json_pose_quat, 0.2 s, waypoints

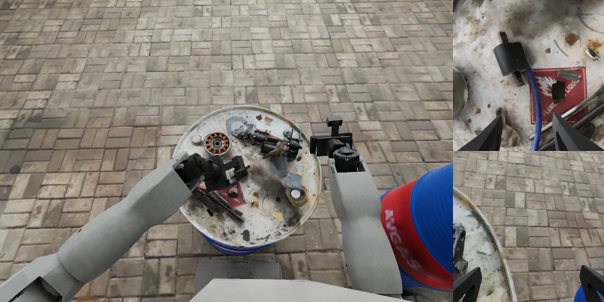R 587 -301 108, 77 -12 -63, -1 -99 17, 89. L 429 74 109, 21 -40 -89, -96 -27 -10, 45. Base. Head 0 64. Camera 162 59 834, 45 1 -89, 1 -100 -1
{"right": {"position": [0.587, -0.301, 0.108], "rotation": [0.079, 0.903, 0.032, 0.422], "gripper": 0.089}, "left": {"position": [0.429, 0.074, 0.109], "rotation": [0.098, 0.768, -0.597, 0.212], "gripper": 0.045}, "base": [0.000, 0.000, 0.000], "head": [0.000, 1.109]}

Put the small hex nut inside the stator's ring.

{"right": {"position": [0.588, -0.301, 0.108], "rotation": [0.080, 0.902, 0.031, 0.422]}, "left": {"position": [0.409, 0.044, 0.109], "rotation": [0.101, 0.719, -0.664, 0.179], "gripper": 0.036}, "head": [0.000, 1.112]}
